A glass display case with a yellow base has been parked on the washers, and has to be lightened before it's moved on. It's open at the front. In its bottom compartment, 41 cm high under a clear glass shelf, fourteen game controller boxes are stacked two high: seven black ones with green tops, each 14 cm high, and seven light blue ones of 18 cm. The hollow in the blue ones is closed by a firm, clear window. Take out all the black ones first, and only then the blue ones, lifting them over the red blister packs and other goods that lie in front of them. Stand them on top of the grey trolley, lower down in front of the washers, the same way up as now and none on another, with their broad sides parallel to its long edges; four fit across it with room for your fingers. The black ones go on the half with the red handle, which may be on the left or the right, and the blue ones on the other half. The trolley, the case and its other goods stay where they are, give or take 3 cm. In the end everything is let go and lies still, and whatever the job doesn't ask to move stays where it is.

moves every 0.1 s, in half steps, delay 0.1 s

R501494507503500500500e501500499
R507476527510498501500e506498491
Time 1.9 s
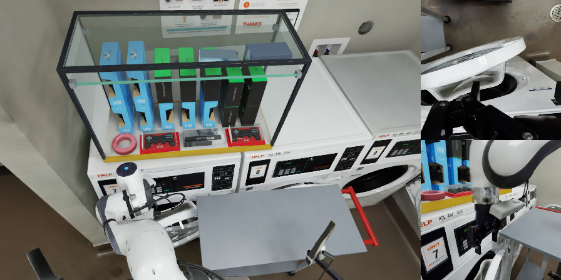C554 R440788349501600491400500490088e487674255

R515444556523496503500e514498480
R528402592537494502500e524496464
R544352618551490502500e538496447
R558302632564488504500e552496430
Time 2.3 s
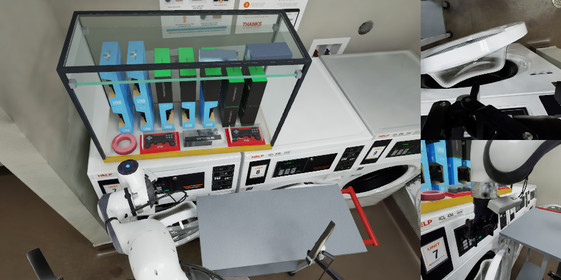C554 R441782358500600501401500490088e489674254

R572258635572486506500e567498417
R555312587554490505500e556500432
R569292581557490505500e567504431
R587264583565488505500e581510434
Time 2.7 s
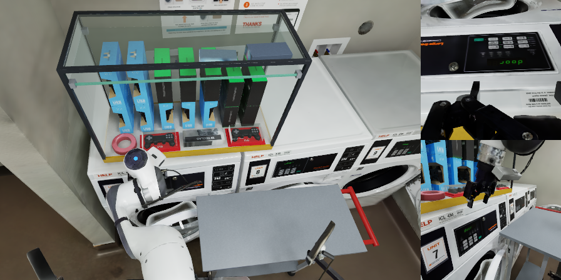C554 R450752378496594533401501486088e496674246

R570314566552490504500e566510453
R598282560558490507500e584516448
R629258554565492508500e601524448
R602310539551492505500e583522461
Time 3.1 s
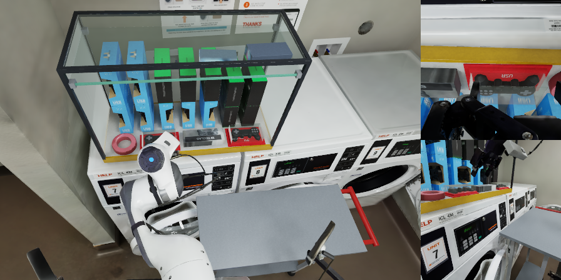C554 R463722390492580560401503484088e506675239

R635298528554494508500e601532462
R664296524557496508500e618542468
R705290528565498511500e638556476
R659354513545496508500e612548483
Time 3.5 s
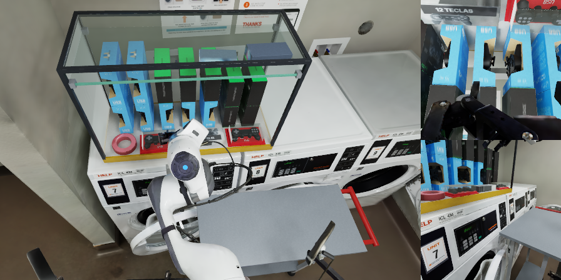C554 R486690398490558581401504485088e519679234

R671386508543496508500e619558490
R678414512543498508500e622568502
R702434525545500508500e630580516
R711472531540500508500e633592527
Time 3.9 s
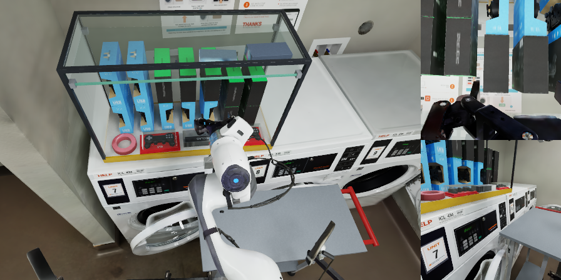C554 R516672402490536593401503489088e535687234

R694510533534498508500e630600536
R663540537527496507500e618600540
R628556538521494507500e602596541
R595558537518494504500e584586540
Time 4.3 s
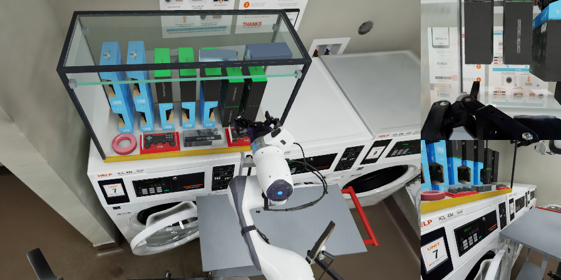C554 R548675407493521598400501493088e550697238

R564546532514494503500e565574536
R537526522511494500500e547556526
R514504511508494500500e531540517
R503490503507494499500
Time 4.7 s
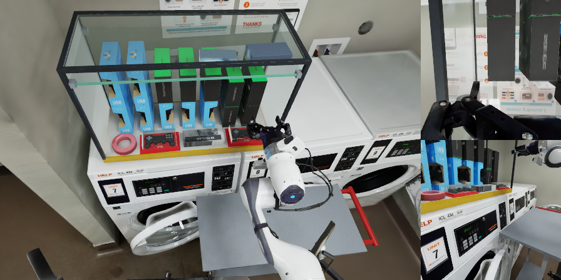C554 R559685412492517598400499492088e558705242

R500484497507496499500
R500484497506496497500
R500484497506496497500
R500484497506496497500
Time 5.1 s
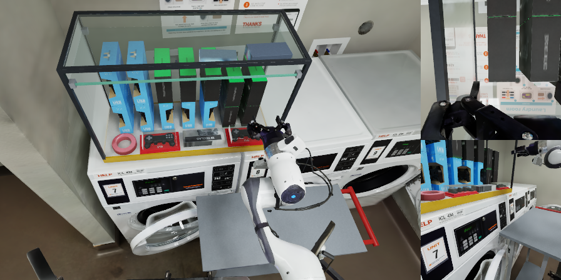C554 R559685413492516598400499492088e559706243

R500486497507496499500
R499492499506496500500
R499496499
hold
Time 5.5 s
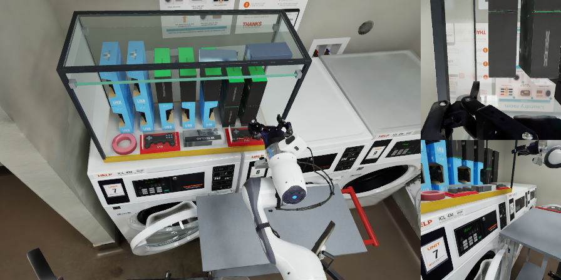C554 R559683412491514599400500491088e560707243

hold
hold
hold
hold
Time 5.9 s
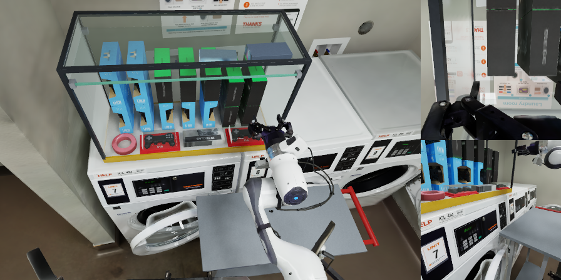C554 R559683412490513599401500490088e562709243

hold
hold
hold
R500506520497502500486
R502510538497502500486
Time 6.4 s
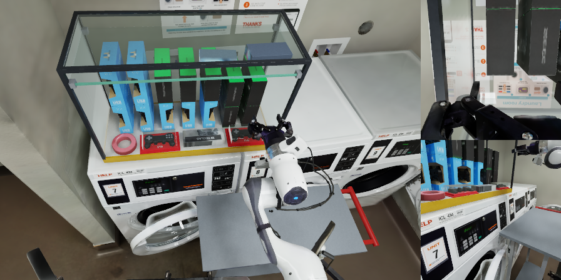C554 R559683412490513599401500490088e562709244

R502514566497502500486
R504516590
R505508583
R505502586500506497500
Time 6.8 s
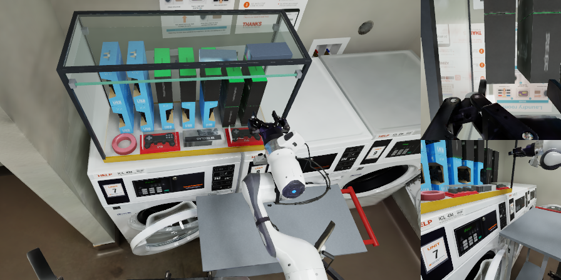C554 R558686420488514598401498488074e562710250

R508496583501508496500
R512492562501508496500
R512490556501508496500
R512488551501508496500
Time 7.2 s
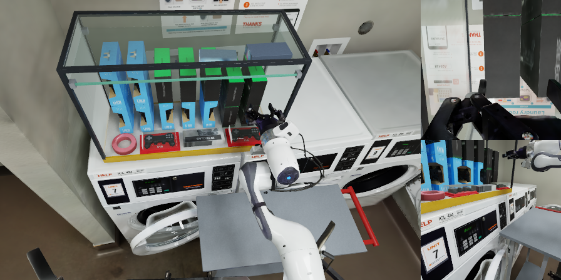C554 R557689431488514598401498488074e561710261

R513486541501506496500
R512486537501506496500
R510484532503506497500
R510486530500506497500
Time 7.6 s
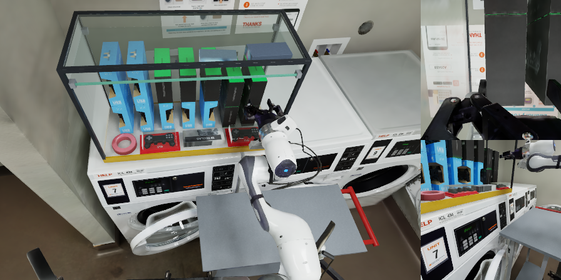C554 R556689437489514598401499489074e560711268

R512486525500506497500
R510484521501506496500
R512484520501504496500
R512484520
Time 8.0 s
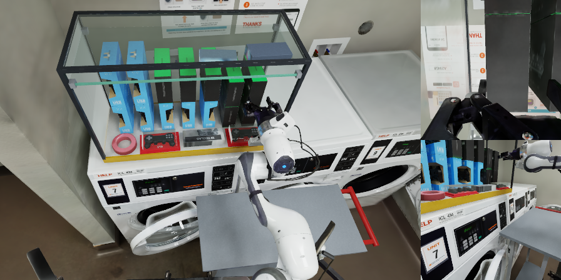C554 R556690441489514598401498489074e559711272

R510484518
R510484513
R510484510
R510484504
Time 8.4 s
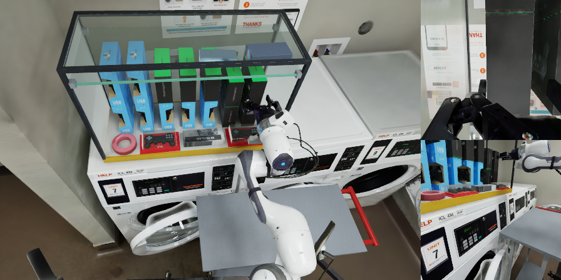C554 R556690443490514598401499490074e558712274

R513484501
R511484500
R511486500
R508486500
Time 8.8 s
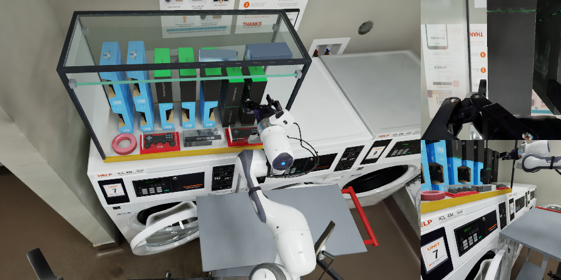C554 R557689444490514599401500490074e558712274

R504490501
R501494501
hold
hold
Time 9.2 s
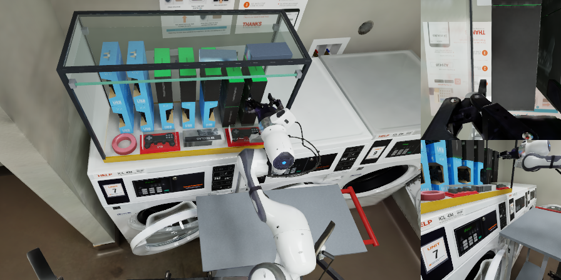C554 R558688444491513599400501491074e558711274

hold
hold
hold
hold
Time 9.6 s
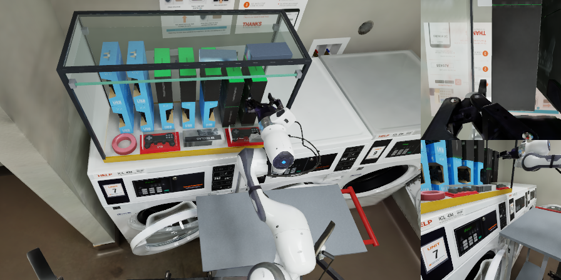C554 R558688444491514599400501491074e557710274

hold
hold
R497502509500500500511
R496504518500500500511
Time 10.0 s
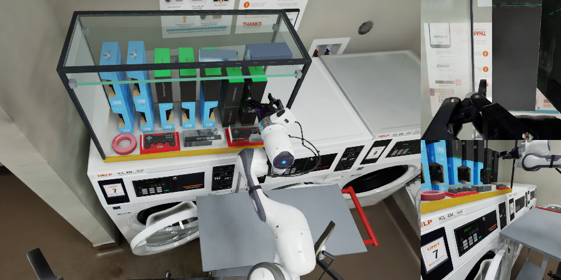C554 R558688444491514599400500491074e557710275

R496504524500500500511
R496502527
R497500525
R502500524
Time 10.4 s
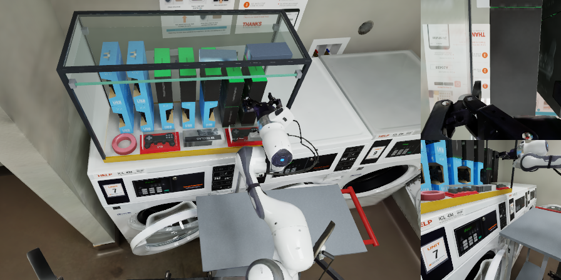C554 R557689447491514599400500491085e556711277

R503500523
R504500521
R502500521
R502502521
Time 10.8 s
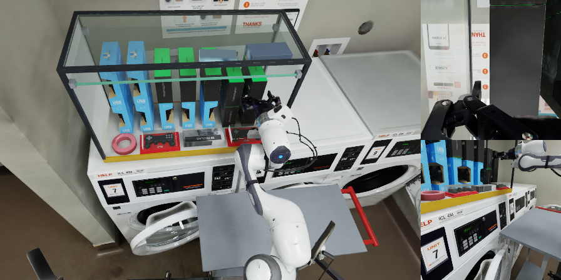C554 R557689450492515599400501491085e555711280

R502502524
R502504527
R500504531503496503500
R499506533503496503500
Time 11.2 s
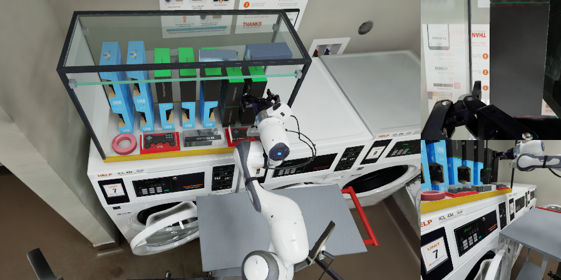C554 R556689452492515599400501492085e554712283

R500506531503494503500
R502508530503494503500
R503508528504494504500
R503508525504494504500
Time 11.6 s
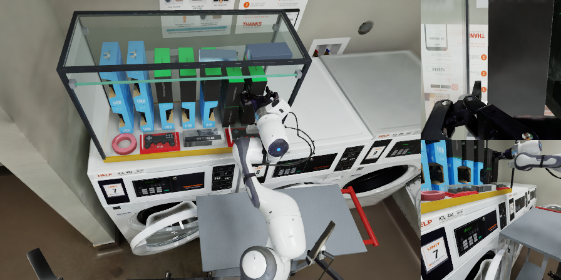C554 R555689456491516598400502491085e553713286

R503508525503494506500
R502506524503494506500
R502504518504494504492
R502502513504496504492
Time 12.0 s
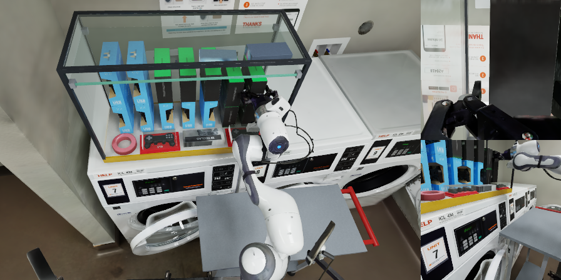C554 R555690459490516598401502490085e553716289

R503502508504496504492
R503502506504496504500
R501502504504496504500
R501504504503496506500
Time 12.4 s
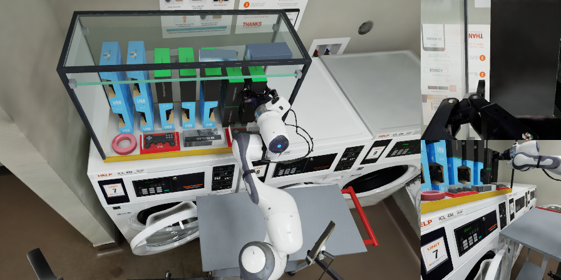C554 R555690459490516598401502489077e552717290

R501504504503496506500
R501504504
hold
hold
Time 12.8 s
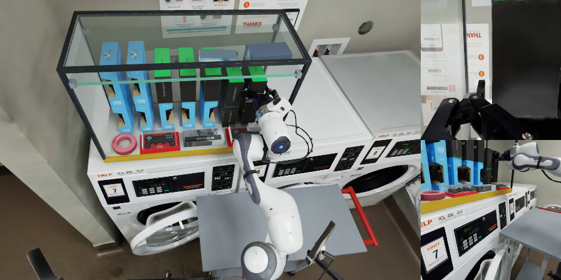C554 R556691460488514598401499488077e553719291

R496496499
R497496497500502497460
R497496497500502497460
R500498497499502496460
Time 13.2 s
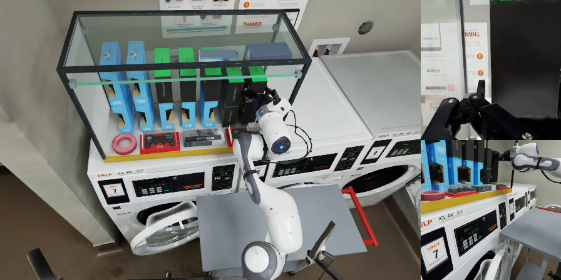C554 R556691460487513598401498487070e554720292

R500500497499502496460
R500500497500502497460
R501500499499502499460
R503500497499502499460
